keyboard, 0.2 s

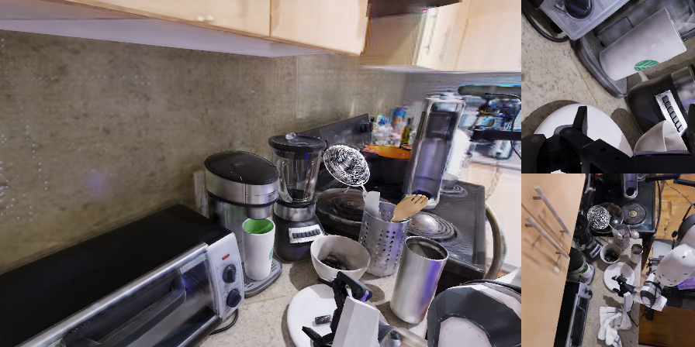R 107 411 371, -47 32 82, 35 -79 51, 87. Camera 524, 0 36 93, 100 -1 0

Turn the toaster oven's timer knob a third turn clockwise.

> a39 f1 s4 i7 q14 l11
